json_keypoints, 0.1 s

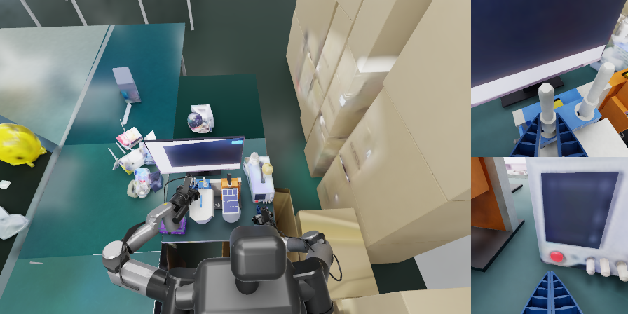R 479 -125 23, 90 26 -34, 27 -96 -1, 0. L 536 221 246, 82 -32 -47, -37 -93 -2, 14. Camera -94 36 1450, 55 -3 -83, -5 -100 0
{"right": {"points": [370.5, -155.2, 63.9, 476.4, -114.9, 23.0, 481.7, -134.2, 22.9]}, "left": {"points": [437.4, 259.3, 302.3, 530.0, 205.0, 245.9, 542.7, 236.9, 246.5]}}

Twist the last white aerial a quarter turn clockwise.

{"right": {"points": [370.7, -155.2, 64.2, 476.5, -114.9, 23.1, 482.0, -134.3, 23.0]}, "left": {"points": [444.2, 276.0, 303.0, 530.7, 214.5, 246.0, 540.9, 231.7, 246.5]}}
